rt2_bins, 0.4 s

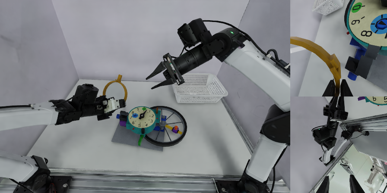R 203 -13 400, -17 84 -51, -56 -51 -65, 31. L 296 153 177, 64 -53 -56, -74 -22 -64, 6. Camera -174 11 666, 75 0 -66, 2 -100 2

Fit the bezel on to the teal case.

0 128 128 128 128 128 128 170 121 111 141 143 85 95 255
